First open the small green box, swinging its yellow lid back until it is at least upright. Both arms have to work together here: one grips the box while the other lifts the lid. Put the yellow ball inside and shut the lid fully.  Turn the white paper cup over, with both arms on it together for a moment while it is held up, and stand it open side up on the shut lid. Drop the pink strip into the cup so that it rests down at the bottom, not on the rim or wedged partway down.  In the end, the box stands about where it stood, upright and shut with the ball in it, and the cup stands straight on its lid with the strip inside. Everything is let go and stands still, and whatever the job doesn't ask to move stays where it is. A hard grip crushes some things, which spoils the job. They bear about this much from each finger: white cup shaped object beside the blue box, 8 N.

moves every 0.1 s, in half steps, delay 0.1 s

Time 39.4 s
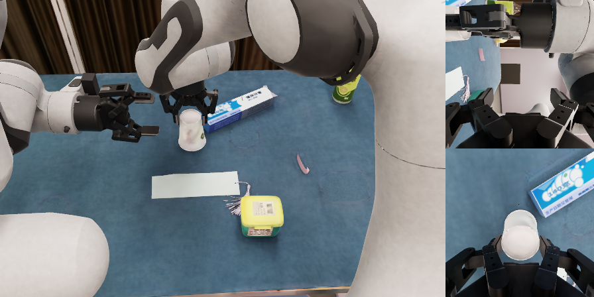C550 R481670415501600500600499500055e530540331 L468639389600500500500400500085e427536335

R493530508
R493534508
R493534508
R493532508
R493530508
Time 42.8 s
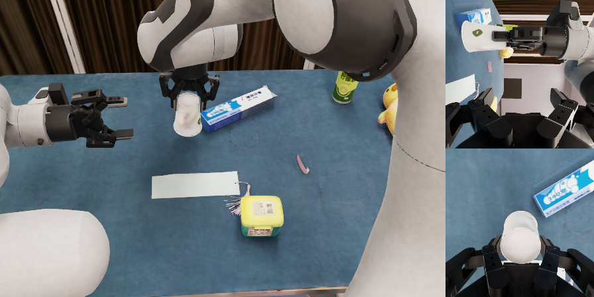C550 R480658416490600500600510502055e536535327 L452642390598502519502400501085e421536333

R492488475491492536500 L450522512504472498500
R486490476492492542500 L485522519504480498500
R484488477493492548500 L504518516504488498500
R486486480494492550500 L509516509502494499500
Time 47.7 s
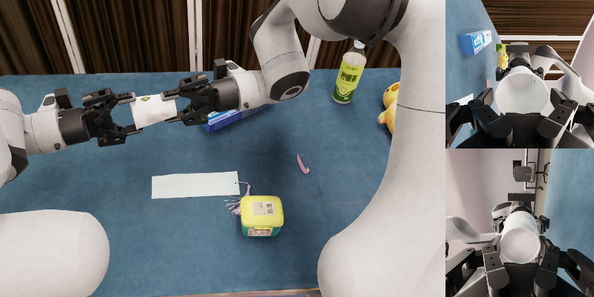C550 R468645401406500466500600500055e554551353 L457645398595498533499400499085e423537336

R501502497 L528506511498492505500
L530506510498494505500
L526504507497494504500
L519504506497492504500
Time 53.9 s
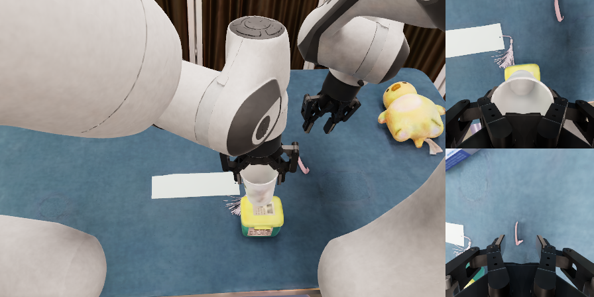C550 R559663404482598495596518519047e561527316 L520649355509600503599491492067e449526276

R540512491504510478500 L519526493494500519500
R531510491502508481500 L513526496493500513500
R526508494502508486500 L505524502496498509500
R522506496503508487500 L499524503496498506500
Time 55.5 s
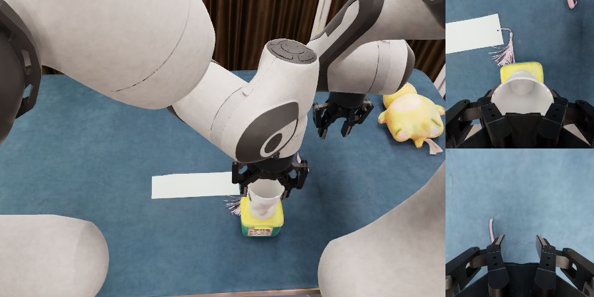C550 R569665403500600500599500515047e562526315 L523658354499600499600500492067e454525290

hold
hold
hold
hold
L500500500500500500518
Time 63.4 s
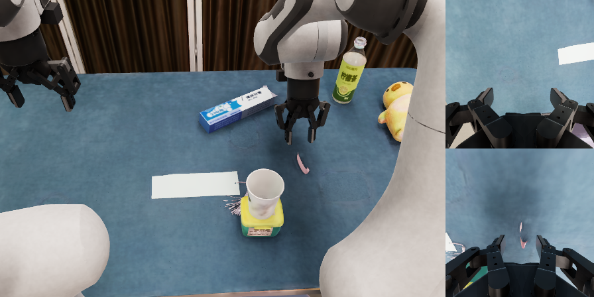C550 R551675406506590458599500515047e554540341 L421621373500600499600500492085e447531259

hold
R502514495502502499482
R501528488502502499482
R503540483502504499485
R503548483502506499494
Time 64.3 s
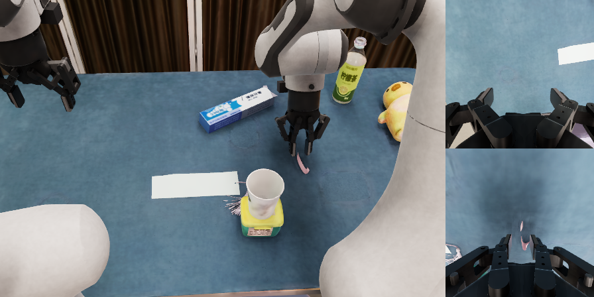C550 R551681401505590456599501513029e554541342 L421621373500600499600500492085e447531259

R500526509504506498500
R499520512504506498500
R500518513504504498500
R500518513504504498500
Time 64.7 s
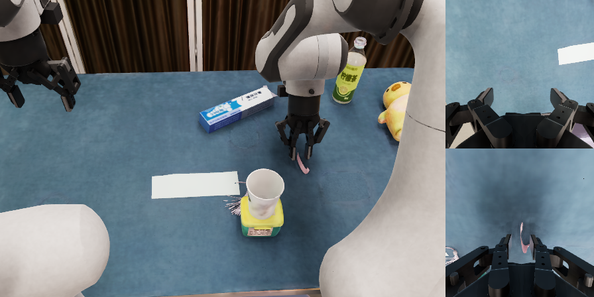C550 R551683400505590456599501513029e554541343 L421621373500600499600500492085e447531259

R499518512504504498471
R499516507501504497471
R498510505501502497474
R500504504500500500483
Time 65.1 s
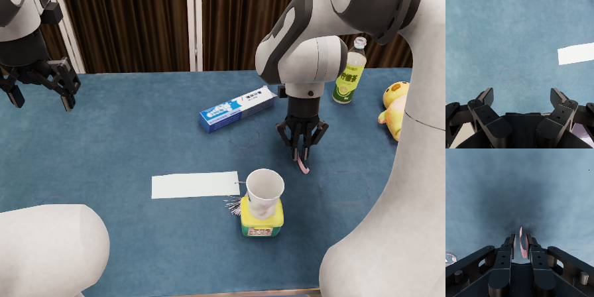C550 R551685401505590458599500511013e554542343 L421621373500600499600500492085e447531259

R498498505500500500492
R500498504
R500498504
hold
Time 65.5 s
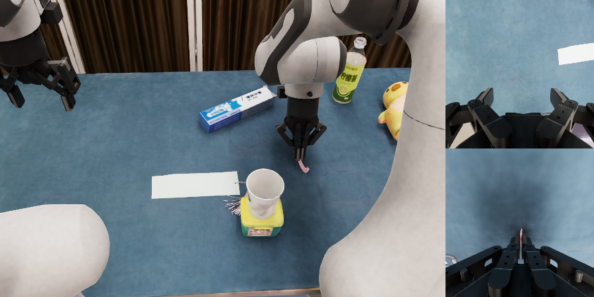C550 R551685401505591458599500511003e553542344 L421621373500600499600500492085e447531259

R500468500
R501438497
R494404492506508495497
R488374486513516491497
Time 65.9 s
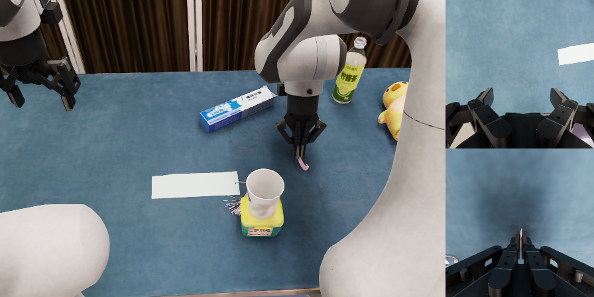C550 R551684403504591459599500510003e554541343 L421621373500600499600500492085e447531259

R479370477522524487497
R476380461529528481497
R474400448531532478497
R475420445535532476497
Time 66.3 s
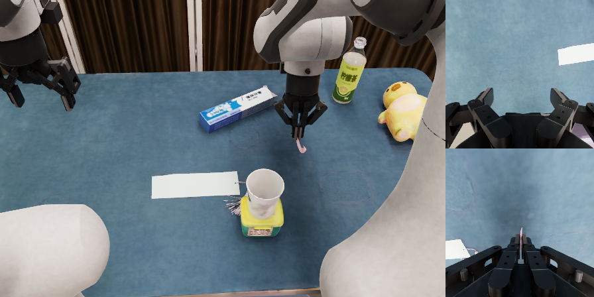C550 R547668405504594468600494496003e554534332 L421621373500600499600500492085e447531259

R477434449538532477497
R479440450538532477497
R481442449538534477497
R480442447538534479497
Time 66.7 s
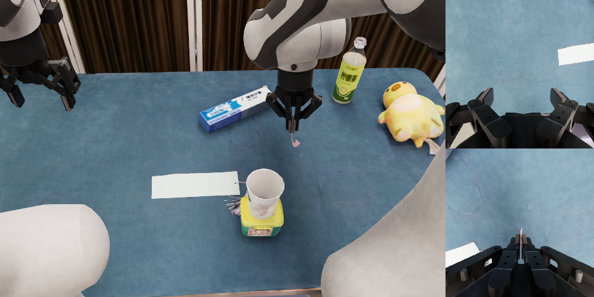C550 R542659402511598482596485476003e555528318 L421621373500600499600500492085e447531259

R481442445538534479497
R482442442538534479497
R484442436540534478497
R487442433541534479497
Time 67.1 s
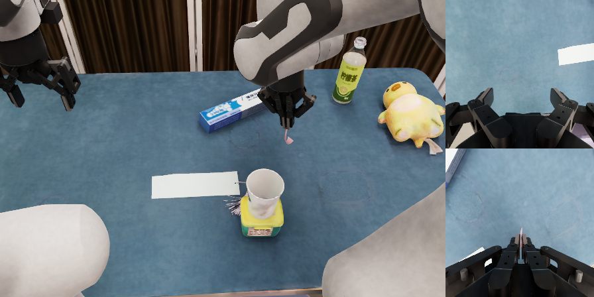C550 R538652397520598496588480456003e557524306 L421621373500600499600500492085e447531259

R489442429541534479497
R492444426541534479497
R496442421540534478497
R501442417539534476497
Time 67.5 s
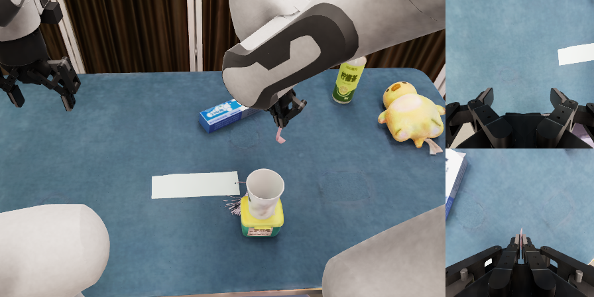C550 R533644391529595509576483437003e558523293 L421621373500600499600500492085e447531259

R506440414538536474497
R508440413538536474497
R510440412538536474497
R510440412540536473497
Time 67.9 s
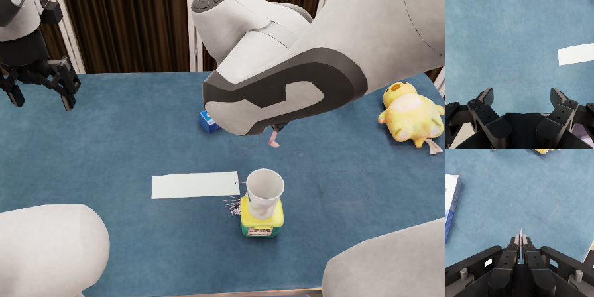C550 R529637381541589518561488422003e559524280 L421621373500600499600500492085e447531259

R505446408537532475497
R500450406533528477497
R501462417527522482497
R495476413519516488497
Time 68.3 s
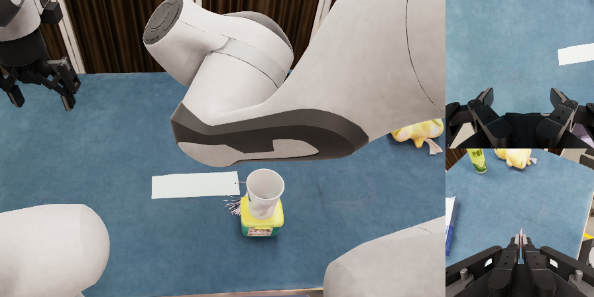C550 R525630370553581525548496412003e560526270 L421621373500600499600500492085e447531259

R487488412510512493497
R495494427506508495497
R502514441504506496497
R510534453503504496497
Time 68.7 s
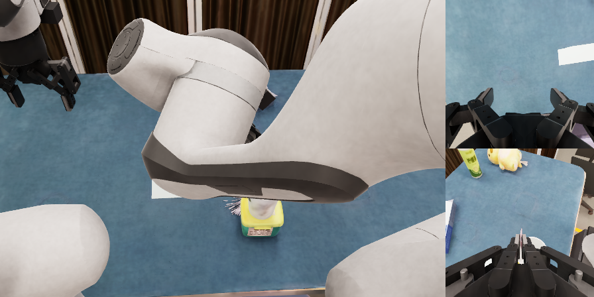C550 R520628359556578527544500410003e561528265 L421621373500600499600500492085e447531259

R521552465502504495497
R526564476
R522554487
R520554495
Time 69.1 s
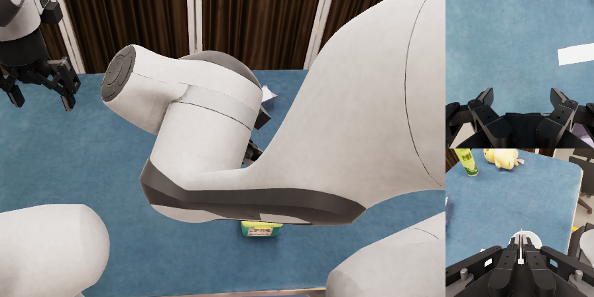C550 R520633355558577527543500410003e560528265 L421621373500600499600500492085e447531259

R520550499
R520548504
R521538505
R521532505
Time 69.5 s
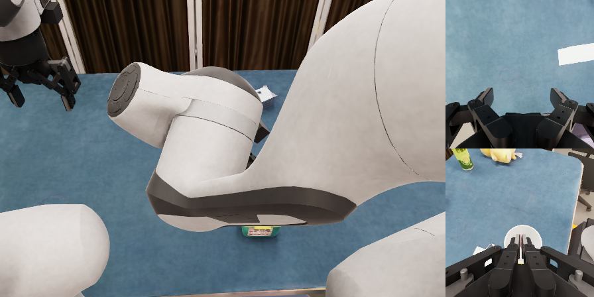C550 R520639354558578525542499409003e558527268 L421621373500600499600500492085e447531259

R521528507
R521528507
R521528507
R521528507
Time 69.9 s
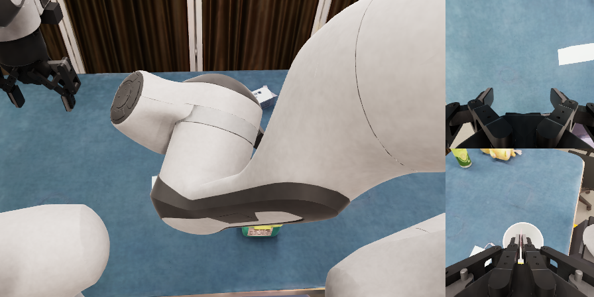C550 R520643354558578525541499409003e557526270 L421621373500600499600500492085e447531259

R521528507
R521522507
R521516507
R521512505
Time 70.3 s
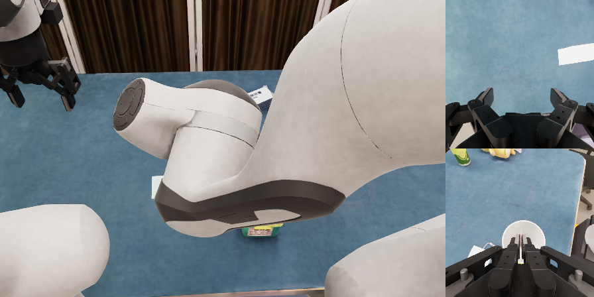C550 R520645354558578525541499409003e556526272 L421621373500600499600500492085e447531259

R521508505
R518506504
R513504503
R505500502
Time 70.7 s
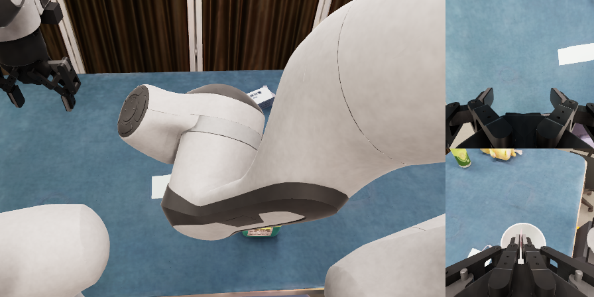C550 R522647355559577526542499409003e555526273 L421621373500600499600500492085e447531259

hold
hold
hold
hold
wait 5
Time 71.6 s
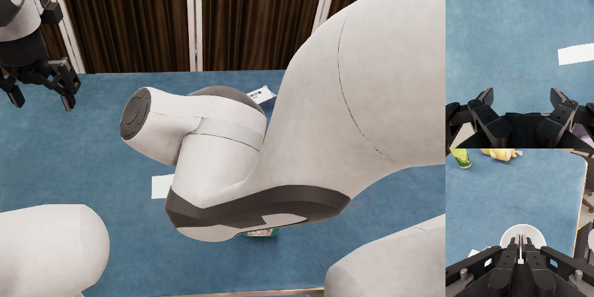C550 R523647355559576527542500409003e555526272 L421621373500600499600500492085e447531259

hold
hold
hold
hold
R502500499498500501523
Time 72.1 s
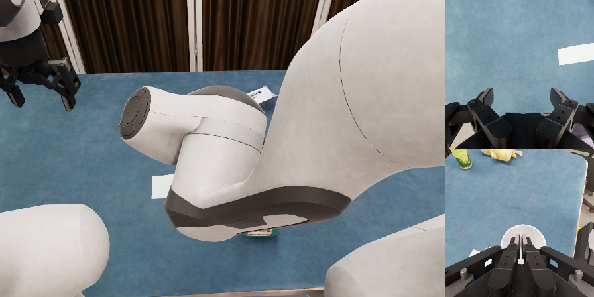C550 R523647355559576527542500409003e556526272 L421621373500600499600500492085e447531259

R502502499498500501523
R502502499498500501521
R502502499498500501512
hold
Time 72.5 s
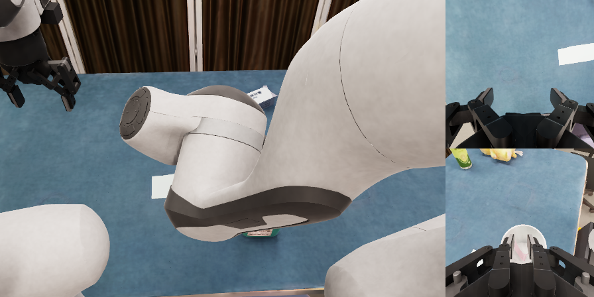C550 R523647355559576527542500409023e556526272 L421621373500600499600500492085e447531259

hold
hold
hold
R493480495
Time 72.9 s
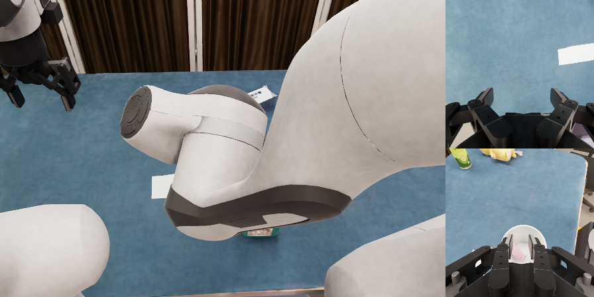C550 R523647355559576527542500409025e556526272 L421621373500600499600500492085e447531259

R484460490
R475428486500500500540
R468398480500500500540
R470390479499502498540
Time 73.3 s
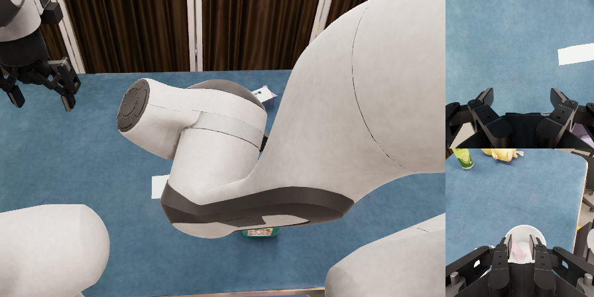C550 R521643355558577527543500410032e557526269 L421621373500600499600500492085e447531259

R474396479499502498540
R484428481499502498540
R492458484496502497532
R499482485496504497524
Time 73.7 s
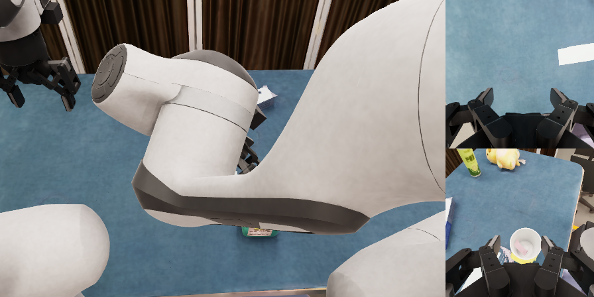C550 R517629354557577529543502410066e562528263 L421621373500600499600500492085e447531259

R502492486494504496515
R502494486494504496507
R500494487494504496500
R496494488
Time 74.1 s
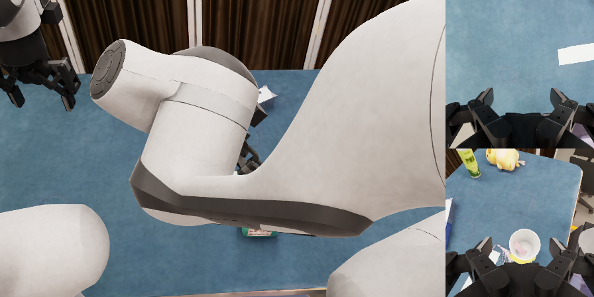C550 R518628353557577529543501410085e562529262 L421621373500600499600500492085e447531259

R494496492
R496498496
R497502499
R498504501
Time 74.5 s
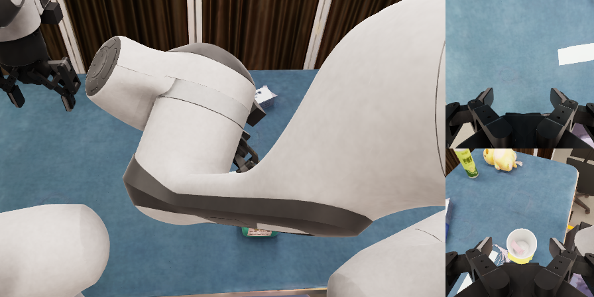C550 R517627352558577527542500409085e562529262 L421621373500600499600500492085e447531259

R498504501
hold
hold
hold
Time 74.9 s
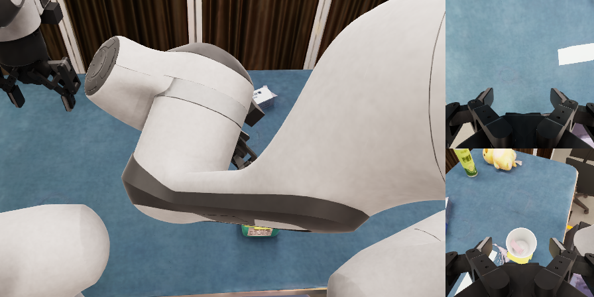C550 R517628352558577526542499409085e562528263 L421621373500600499600500492085e447531259

hold
hold
hold
hold
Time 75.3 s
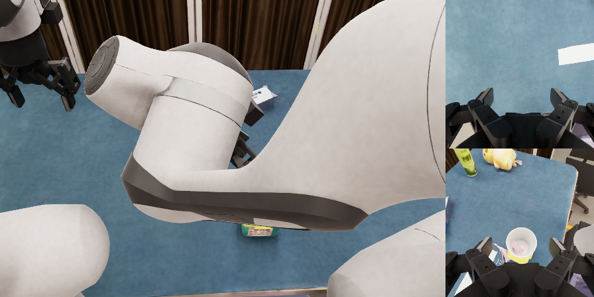C550 R517628352558577526542499409085e562528263 L421621373500600499600500492085e447531259

hold
hold
hold
hold
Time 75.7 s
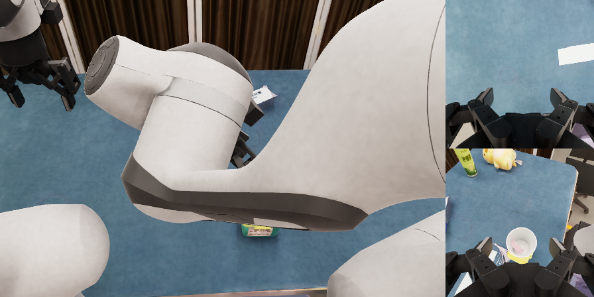C550 R517628352558577526542499409085e562528263 L421621373500600499600500492085e447531259

hold
hold
hold
hold
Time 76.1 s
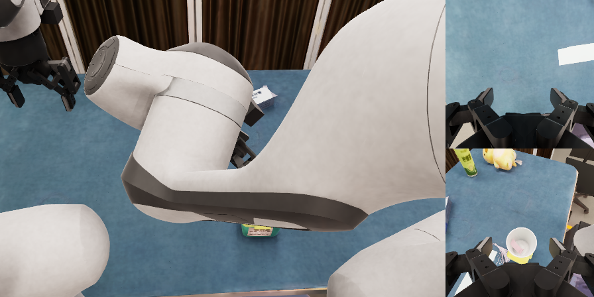C550 R517628352558577526542499409085e562528263 L421621373500600499600500492085e447531259

done
